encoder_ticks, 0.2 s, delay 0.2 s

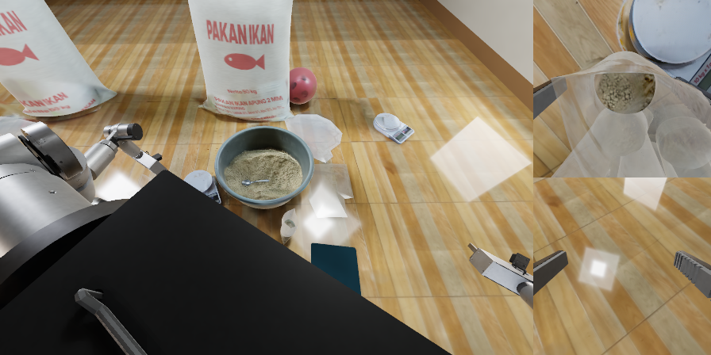R joints 113 -78 -85 -76 18 53 -9, 655 -390 267, 73 2 -68, -1 -100 -4, 92. L joints -80 -57 66 -71 -42 68 33, 361 743 133, 21 -1 -98, -1 -100 0, 92. Torso joints 107. Base. Head 34 54. Camera 133 33 954, 47 33 -82, 56 -83 -1
3333,1159,1081,1188,2247,2654,1950,92,1133,1404,2803,1241,1570,2821,2424,92,107,0,0,2048,2439,2666

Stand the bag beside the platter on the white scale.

3333,1159,1081,1188,2247,2654,1950,92,1130,1394,2812,1261,1574,2796,2433,92,107,0,0,2048,2439,2666
